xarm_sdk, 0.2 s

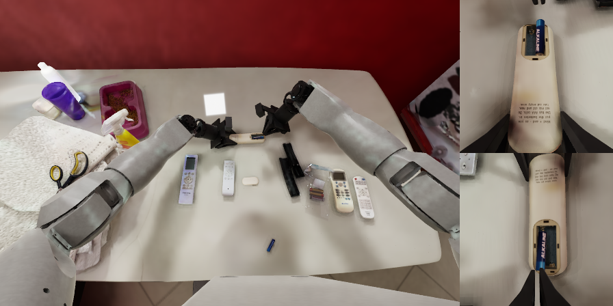R 610 -80 56, -17 49 -85, 98 4 -17, 4. L 609 42 12, 7 -82 -57, -100 -4 -5, 44. Base. Head 0 65. Camera 161 58 810, 43 0 -90, 0 -100 0
right.set_servo_cartesian([610.1, -80.5, 56.1, -168.5, -29.3, 86.9])
right.set_gripper_position(40)
left.set_servo_cartesian([608.6, 42.3, 12.2, -174.9, -55.4, -91.7])
left.set_gripper_position(415)
base.move(0.0, 0.0, 0.0)
head.move(0.0, 64.5)

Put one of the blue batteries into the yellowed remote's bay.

right.set_servo_cartesian([611.0, -81.5, 52.1, -168.5, -29.2, 86.8])
right.set_gripper_position(42)
left.set_servo_cartesian([607.7, 43.3, 10.4, -175.7, -54.5, -90.8])
left.set_gripper_position(0)
base.move(-0.1, 0.0, 0.0)
head.move(0.0, 64.6)
